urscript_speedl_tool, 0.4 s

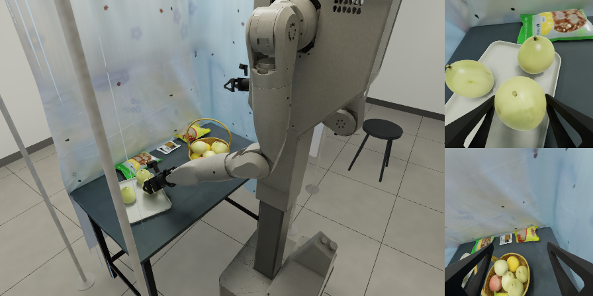R 48 596 1455, -74 34 57, 66 31 68, 89. L -349 945 1061, -68 62 40, 60 15 79, 77. Base. Camera 1003, 0 56 83, 100 0 0

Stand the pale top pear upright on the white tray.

speedl(in_tool([0.000, 0.000, 0.000, 0.00, 0.00, 0.00]), a=5) # right
rq_move(2) # right
speedl(in_tool([-0.007, 0.008, 0.013, -0.02, 0.01, 0.03]), a=5) # left
rq_move(57) # left
set_base([0.000, 0.000, 0.000])
